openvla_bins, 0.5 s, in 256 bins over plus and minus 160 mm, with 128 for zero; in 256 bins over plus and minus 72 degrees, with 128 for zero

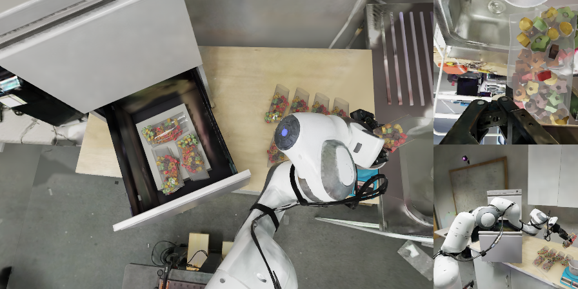R 434 -15 616, 88 2 47, -12 -95 28, 60. Camera 952, -11 -24 -96

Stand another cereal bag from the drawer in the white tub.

175 134 153 130 135 126 174
